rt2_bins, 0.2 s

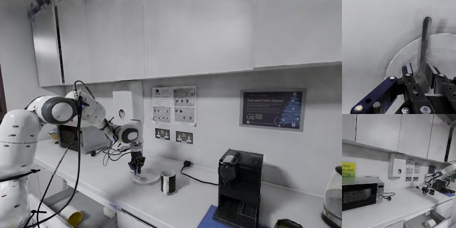R 594 0 43, -1 1 -100, 100 3 -1, 26. Camera -100 -776 551, 80 58 -13, 58 -81 -2

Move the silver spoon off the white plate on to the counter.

0 128 128 124 128 128 128 179
